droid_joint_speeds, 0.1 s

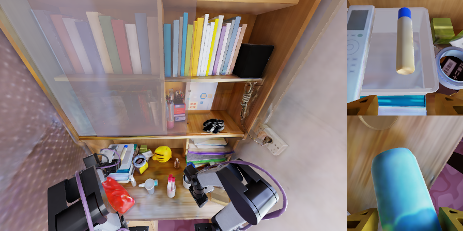R joints 26 88 24 -28 7 89, 160 -156 131, 4 -13 -99, -89 -46 3, 45. L joints 36 84 31 11 29 22, 330 351 253, 81 -1 -59, 1 -100 3, 41. Camera -95 13 896, 82 -5 -57, -4 -100 2

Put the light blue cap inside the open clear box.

[-1.01, -0.41, -0.05, -0.21, -0.17, 0.16, 1.00, 0.00, 0.00, 0.00, 0.00, 0.00, 0.00, 0.55]
